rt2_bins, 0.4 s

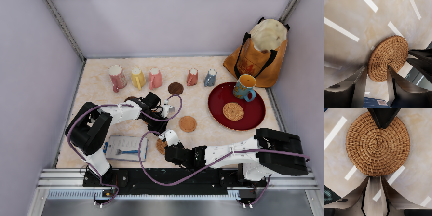R 112 -1 18, 52 43 -74, 63 -77 0, 19. L 197 49 24, -16 -59 -79, -62 -56 54, 33. Camera -107 17 855, 49 4 -87, 1 -100 -4

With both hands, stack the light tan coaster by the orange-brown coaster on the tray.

0 128 128 129 128 128 128 201 131 131 130 105 159 127 156
